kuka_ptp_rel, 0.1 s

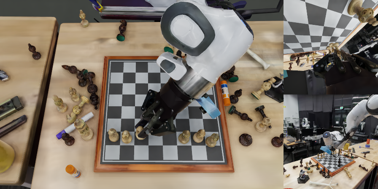R joints -19 18 18 -118 -78 139 137, 658 -106 88, 40 -59 -70, 92 30 27, 21. Camera 862 -104 693, -45 0 -89, 0 100 -1

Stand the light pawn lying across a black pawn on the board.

PTP_REL {A1 0.09, A2 0.35, A3 -0.12, A4 0.07, A5 -0.40, A6 0.03, A7 0.42}
GRIP(0.0)
